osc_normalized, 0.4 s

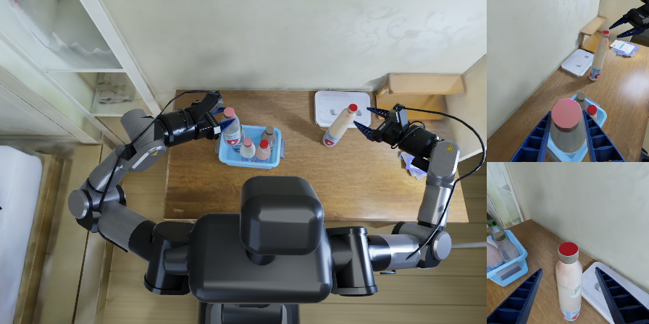R 461 -374 314, 65 66 -38, 71 -70 -1, 70. L 400 90 435, 50 -71 -50, -82 -57 0, 38. Camera -12 35 1261, 30 1 -95, 1 -100 0

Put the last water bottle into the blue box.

[0.171, 0.179, -0.100, 0.002, -0.004, -0.001, 0.05, -0.019, 0.023, -0.565, 0.004, -0.006, -0.002, 1.00]
